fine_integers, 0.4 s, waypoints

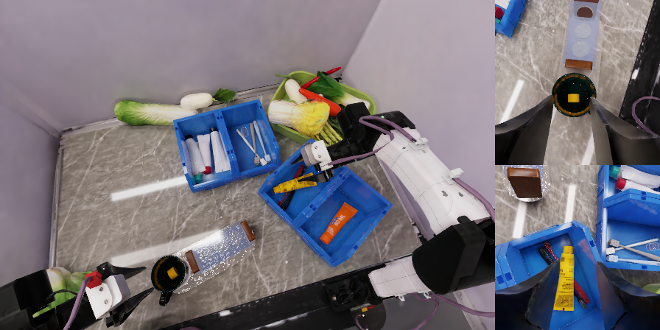R 333 -195 185, 4 86 -50, 96 10 24, 48. L 169 218 206, 30 -81 -51, -94 -35 1, 45. Camera 140 -4 758, 39 -10 -91, -25 -97 0
33324,-19488,18524,-14251,-18205,-10797,4775,16865,21766,20593,19057,-13239,10847,4460

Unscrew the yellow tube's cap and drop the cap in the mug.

33403,-19538,18829,-14222,-18318,-10890,4838,16883,21666,20716,18940,-13259,10937,4576
